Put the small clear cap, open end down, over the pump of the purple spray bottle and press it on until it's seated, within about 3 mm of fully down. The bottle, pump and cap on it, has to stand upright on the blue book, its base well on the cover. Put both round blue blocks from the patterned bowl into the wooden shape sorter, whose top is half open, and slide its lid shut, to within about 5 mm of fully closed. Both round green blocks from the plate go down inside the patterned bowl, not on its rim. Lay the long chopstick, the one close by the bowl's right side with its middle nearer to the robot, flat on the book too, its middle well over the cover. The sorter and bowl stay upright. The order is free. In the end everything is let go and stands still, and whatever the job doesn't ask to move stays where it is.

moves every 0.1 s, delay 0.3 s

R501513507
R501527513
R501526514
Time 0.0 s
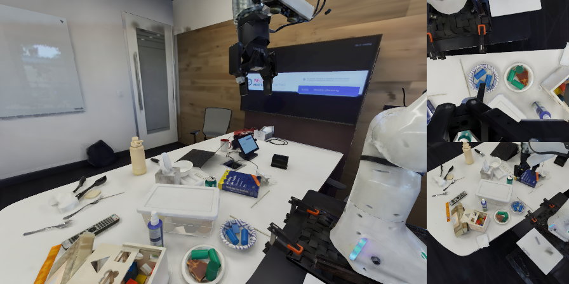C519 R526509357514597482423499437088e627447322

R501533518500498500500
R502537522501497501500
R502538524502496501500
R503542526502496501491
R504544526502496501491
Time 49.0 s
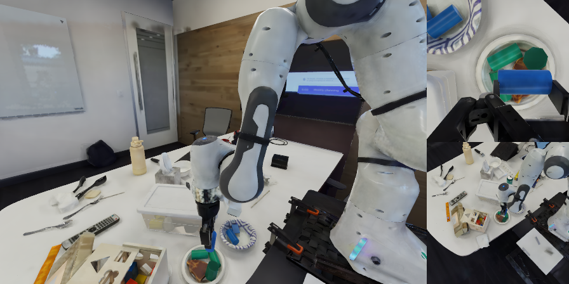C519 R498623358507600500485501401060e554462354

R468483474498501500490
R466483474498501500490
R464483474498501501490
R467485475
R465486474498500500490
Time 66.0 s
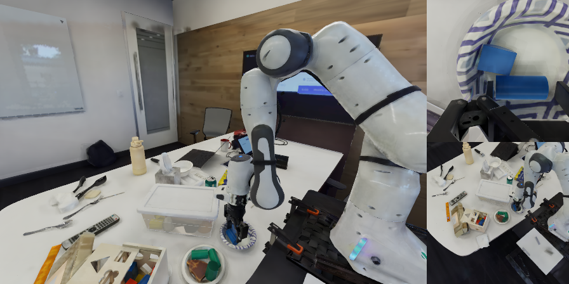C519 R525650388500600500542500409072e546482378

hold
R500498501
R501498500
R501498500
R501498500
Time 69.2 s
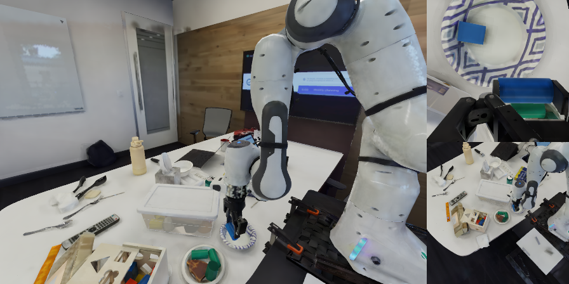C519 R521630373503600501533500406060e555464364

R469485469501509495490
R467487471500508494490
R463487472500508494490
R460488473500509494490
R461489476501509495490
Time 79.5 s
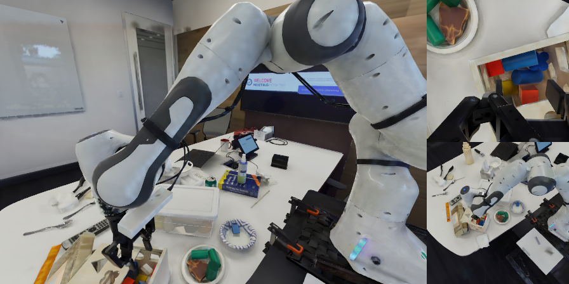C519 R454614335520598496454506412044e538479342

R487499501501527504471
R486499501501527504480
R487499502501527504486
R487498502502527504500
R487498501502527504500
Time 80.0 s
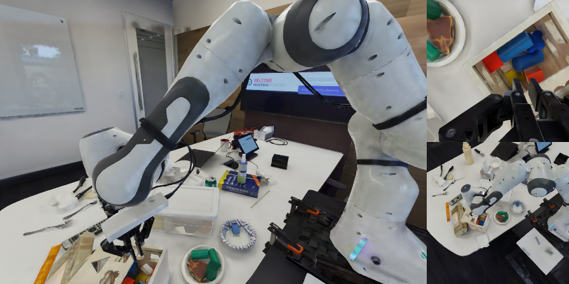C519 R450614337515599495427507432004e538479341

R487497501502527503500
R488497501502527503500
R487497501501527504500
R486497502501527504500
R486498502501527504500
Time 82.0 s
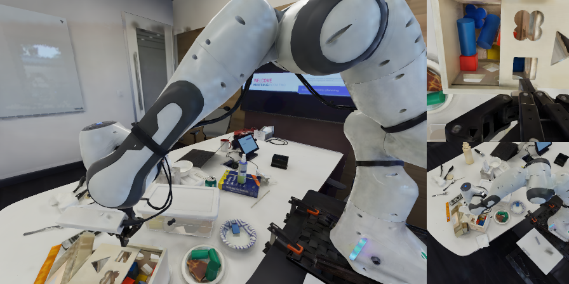C519 R439611343501600502401501512000e537481333

R496504499
R498501500
hold
R501498500
R502498500
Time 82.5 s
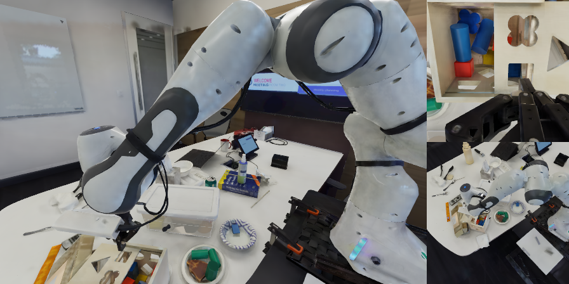C519 R437614342500600501401500514000e536483333

R502498500
R502498500
R502498500
R502498500
R502498500
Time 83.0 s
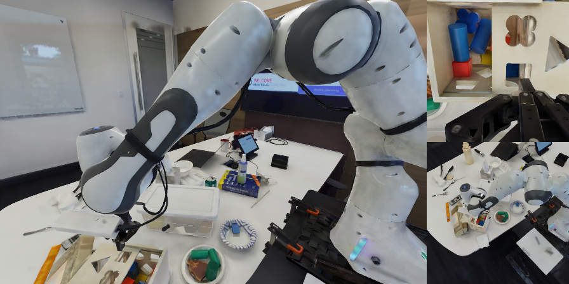C519 R436614343500600501401500513000e536484333

R502498500
R503503500
R504507500
R504511500
R504515500
R502520500
R501523499
R500522499
R499520498
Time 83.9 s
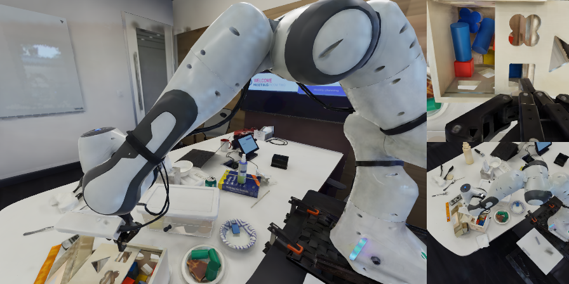C519 R438616343501600501401501513000e535484333

R498517498
R497515497
R500512497
R503509496
R516507494
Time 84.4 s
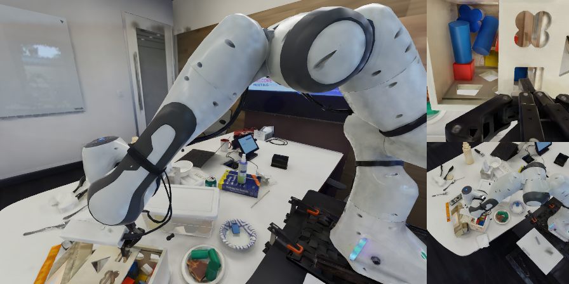C519 R439621343501600501401501513000e534486332

R528506493
R535504492
R534500491
R532497491
R529496491
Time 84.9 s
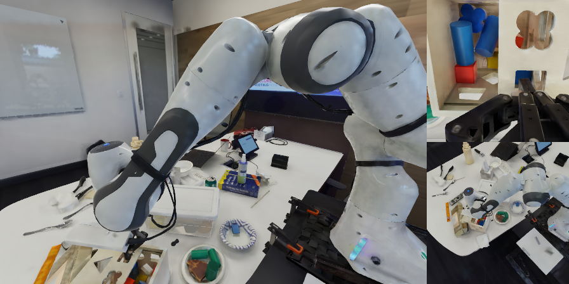C519 R442624343500600501401500513000e535486332

R527496492
R523497493
R520497493
R518497493
R517498493
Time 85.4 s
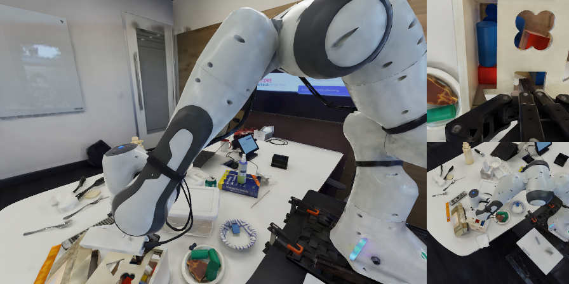C519 R451624342500600501401500513000e537481331

R514498494
R513498494
R513498494
R511498494
R509498494
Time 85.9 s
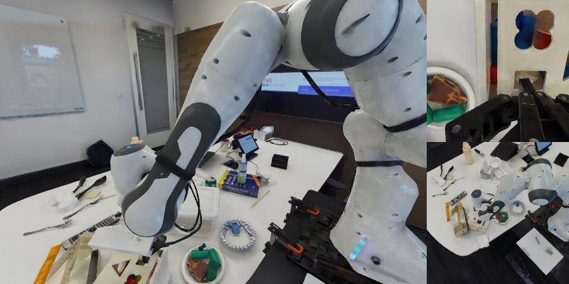C519 R454624342501600501401500513000e539479331

R507498494
R506498494
R504498495
R503499497
hold
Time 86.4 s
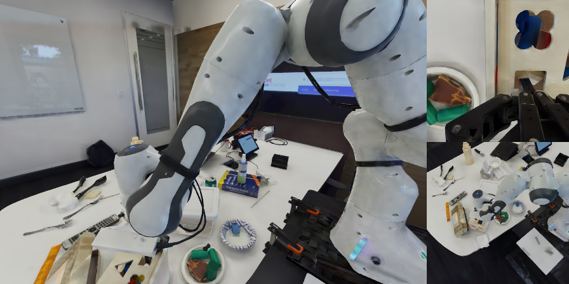C519 R456624341500600501401500513000e540477331

hold
hold
R500502501
R500502501
R500502501
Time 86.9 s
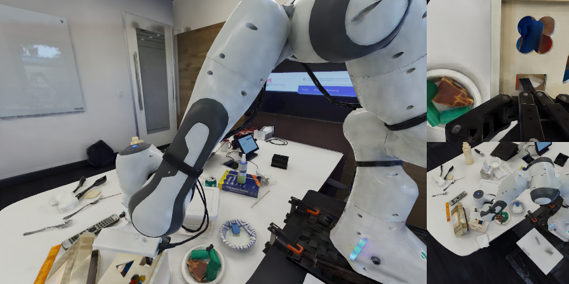C519 R457623340500600500401500513000e541476331

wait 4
R499496501
R497491501
R497481501
R497472501
R503468514497500500514
R509467528494500500513
R513472534492501500510
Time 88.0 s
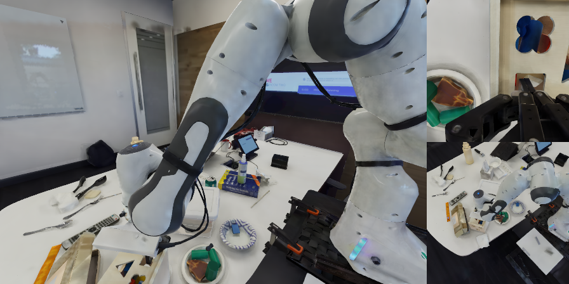C519 R457621340500600500401500513000e541475333

R517487538490501500531
R518500536489501501530
R517508531489501501531
R514521522488501501522
R510527513489501502512
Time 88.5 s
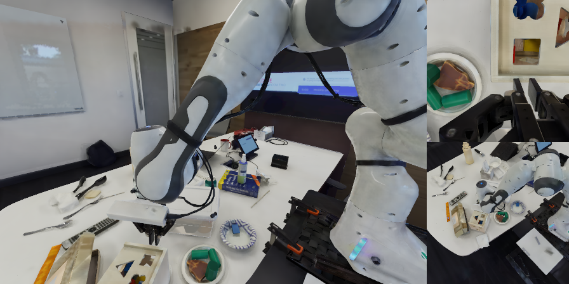C519 R460616352499600491401500514023e544471341

R506531507490501503500
R501526503494501502500
R497524497496501502500
R494520493497501502500
R490517490497501502500
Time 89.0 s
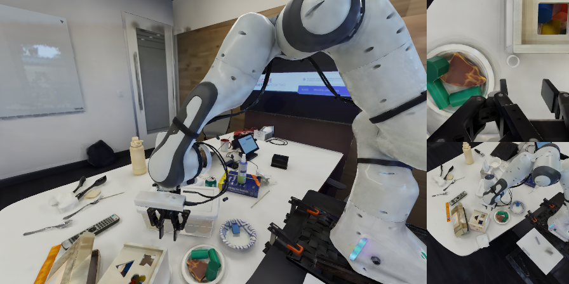C519 R467624359498597477401502515044e543473352

R490516492498501502500
R489514495
R489513498499501502500
R489512498
R489512499498501502500
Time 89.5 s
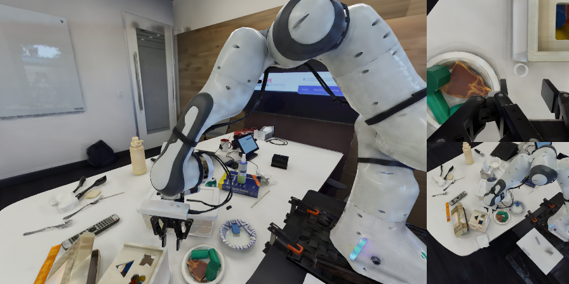C519 R468630355498596473401502515044e541477355

R489512499
R489509500
R488507502
R488505502
R488504502
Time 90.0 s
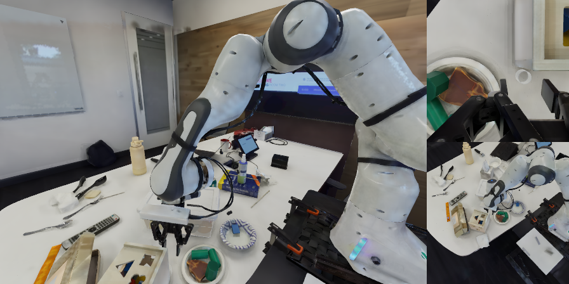C519 R469633353497596471401502515044e540479356

R489503502
R490503502
R491503502
R494503502
R497502501
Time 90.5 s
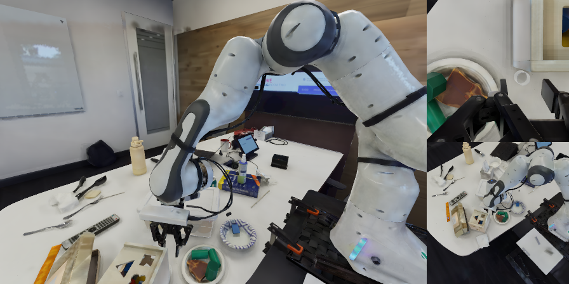C519 R467633353496596471401501515044e539480357

hold
hold
hold
hold
R501504500
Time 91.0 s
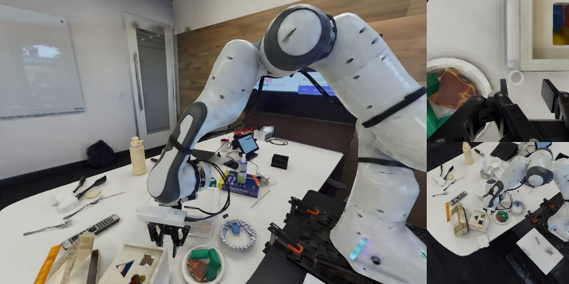C519 R465634354496596471401500516044e538481357

R501510500
R501517500
R500522500
R499528500
R497529500
R496527500
R496523500
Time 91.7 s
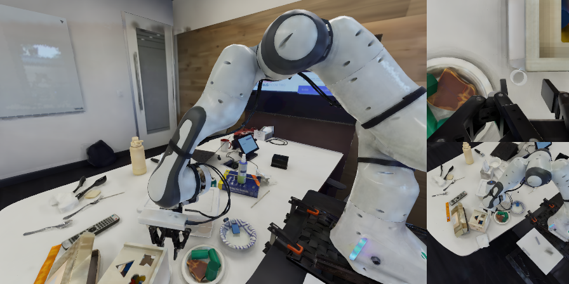C519 R466639354496596471401501516044e536484357

R496518500
R496514500
R497512500
R497511500
R499511500
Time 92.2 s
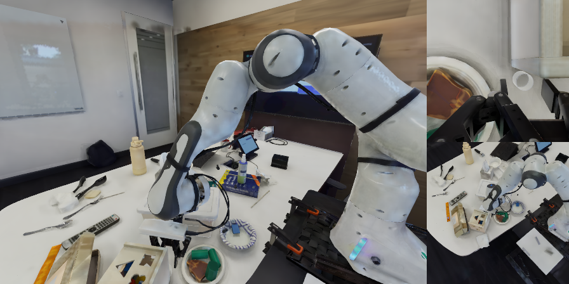C519 R466647354496596472401501516044e533491358

R500511500
R500509500
R500506499
R499503499
hold
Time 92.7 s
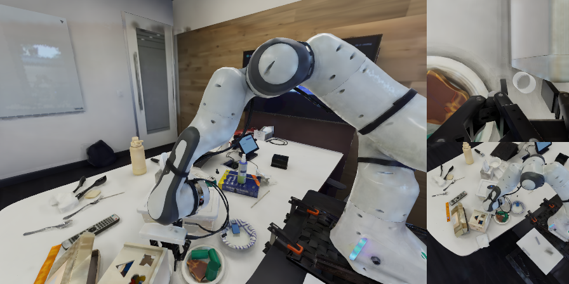C519 R466651354496596472401501516044e532493359

hold
hold
hold
hold
hold
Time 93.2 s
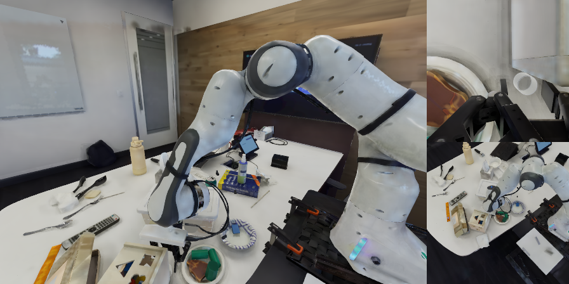C519 R466651354496596471401501516044e532494359

hold
hold
hold
R500500500500500500460
R500500500500500500460
R500500500500500500460
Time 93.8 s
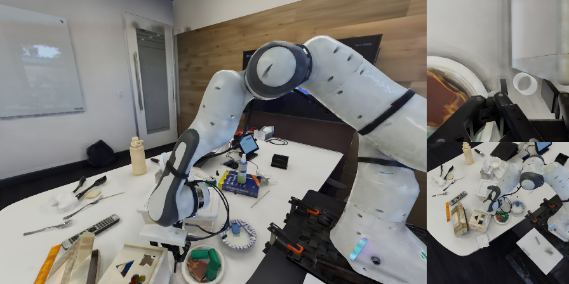C519 R466651354496596471401500516044e532495359

R500500500500500500470
R500500500500500500478
R500500500500500500478
R500500500500500500478
hold
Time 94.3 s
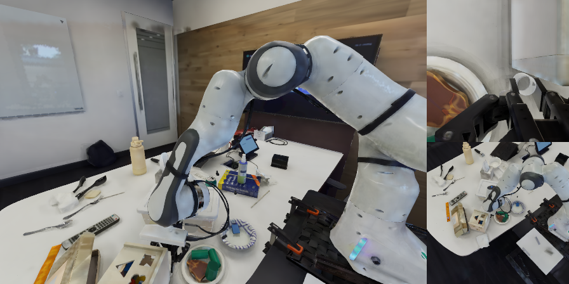C519 R466651354496596471401500516023e532494359

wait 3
R500491500
R500483500
R500472500
R501461500
R509447506500498499490
R519437512500496498490
R532433523501489498490
R541434533503482499490
R548439540504477499490
